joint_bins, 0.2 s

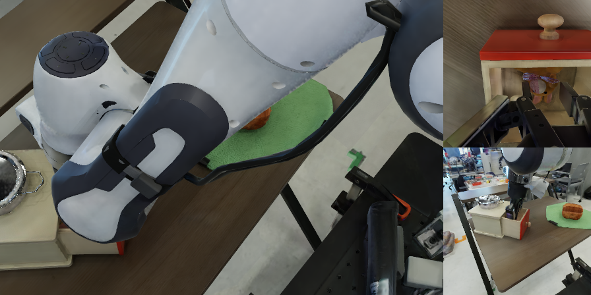R joints 6 43 10 -108 -5 158 -28, 635 200 62, 12 12 -99, -71 71 0, 38. Camera 236 332 816, 35 -39 -85, -74 -67 0

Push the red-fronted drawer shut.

128 128 128 128 128 128 128 106
